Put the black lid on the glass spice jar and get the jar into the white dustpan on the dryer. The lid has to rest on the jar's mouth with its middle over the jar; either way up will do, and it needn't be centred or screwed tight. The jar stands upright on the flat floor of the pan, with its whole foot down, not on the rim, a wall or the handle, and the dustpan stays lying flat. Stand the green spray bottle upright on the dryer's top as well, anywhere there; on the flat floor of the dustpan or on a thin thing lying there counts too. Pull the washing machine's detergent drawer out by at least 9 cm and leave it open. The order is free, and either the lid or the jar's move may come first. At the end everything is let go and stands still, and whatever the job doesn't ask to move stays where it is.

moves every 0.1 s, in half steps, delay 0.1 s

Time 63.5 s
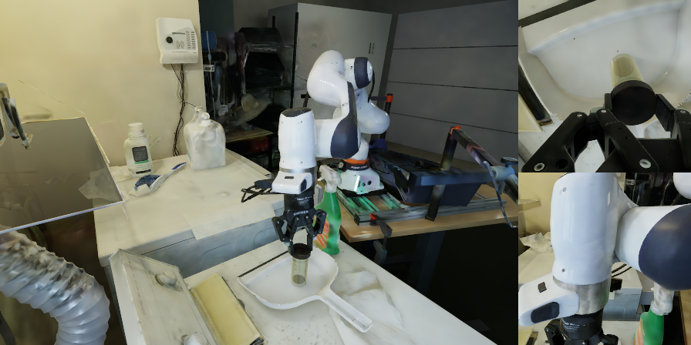C523 R524614393505598483595500530050e569516509

R500502500501500502530
R500502500502500499530
R502498499502500499523
R500464500500502500515
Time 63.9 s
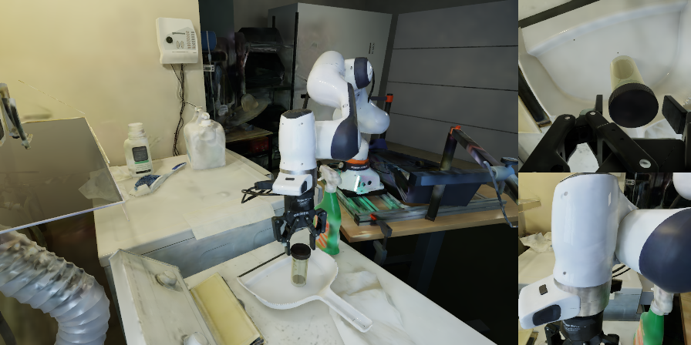C523 R524615393505598483595500530071e569516509

R500432500500502500506
R497388506500502500506
R498354517
R500350525503502496506
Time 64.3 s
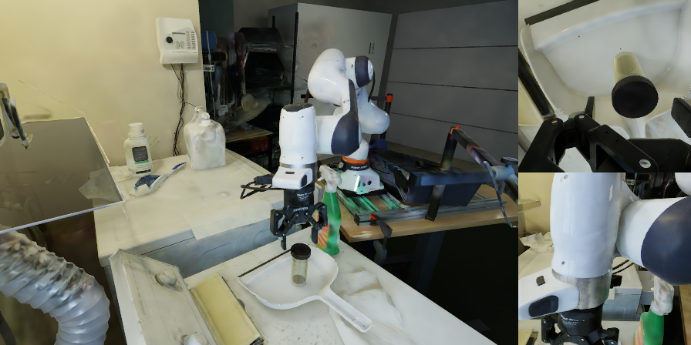C523 R523609393503598482595502530084e570514511

R505362527503502494500
R509406522503500492500
R515446515503500492500
R515474508503500492500
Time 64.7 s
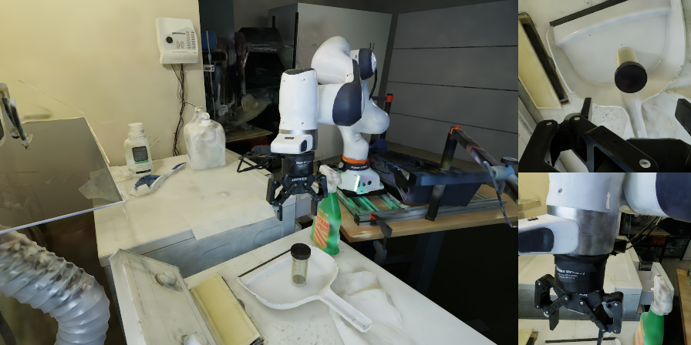C523 R521592396501598483595504530089e573508514

R516486505502500490500
R516488505502500490500
R516488505502500490500
R513486502501500493500
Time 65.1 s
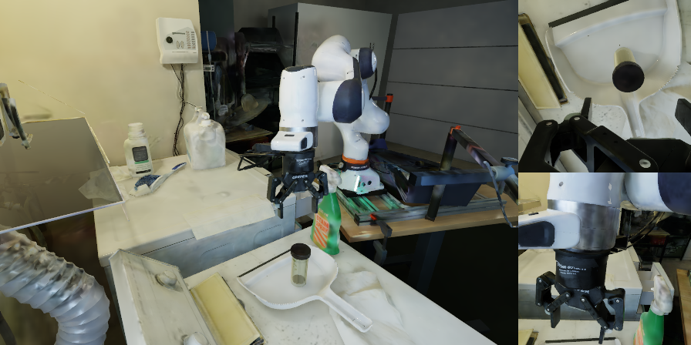C523 R522591396502599483596503530089e573508515

R507486501
R502488499
R500492500
hold
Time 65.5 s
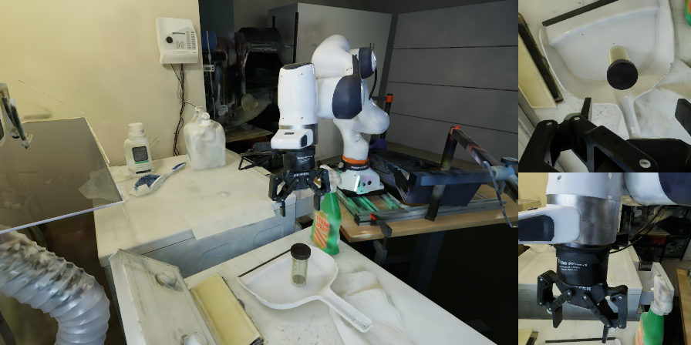C523 R523589396505598483596500530089e573508515

hold
hold
hold
hold
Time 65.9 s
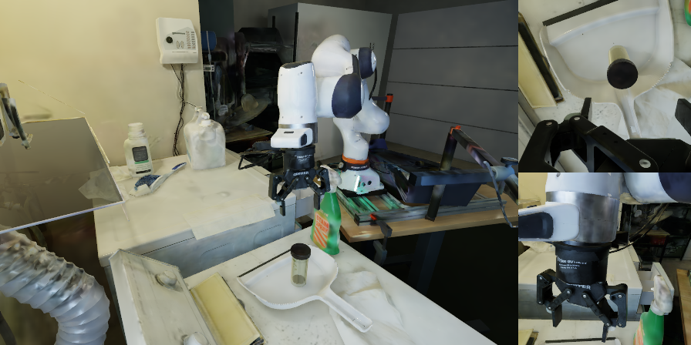C523 R523589396505598483596500530089e573508515

hold
hold
hold
hold
